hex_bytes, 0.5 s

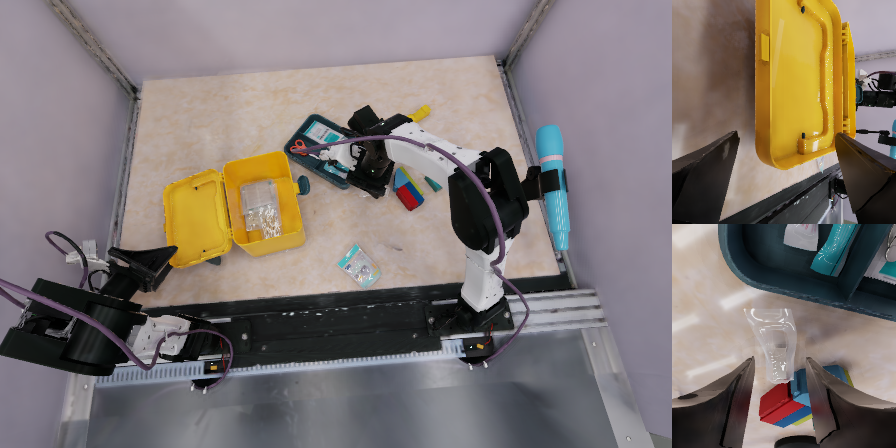R 94 807 393, -17 98 7, 33 -1 94, 49. L -394 745 190, 33 29 90, 45 -89 12, 89. Camera 840, -1 94 34, 100 2 0

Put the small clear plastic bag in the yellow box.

8008057F280081180077B800800800800800800066
